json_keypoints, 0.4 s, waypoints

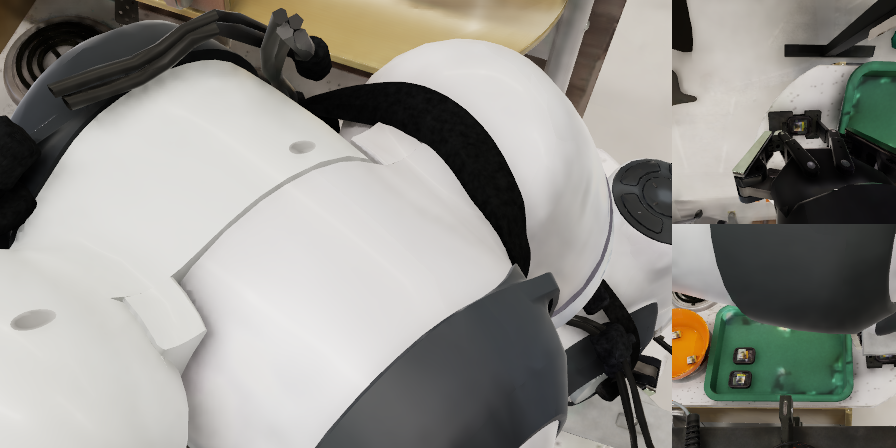R 539 -270 20, -2 1 -100, -7 100 1, 54. Camera 153 -209 954, 44 18 -88, 38 -93 0
{"arm": {"points": [541.5, -271.4, 139.6, 542.0, -307.0, 19.1, 536.7, -233.0, 20.1]}}

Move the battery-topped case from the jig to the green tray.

{"arm": {"points": [541.1, -272.5, 137.4, 543.2, -309.0, 17.1, 537.9, -234.6, 17.6]}}
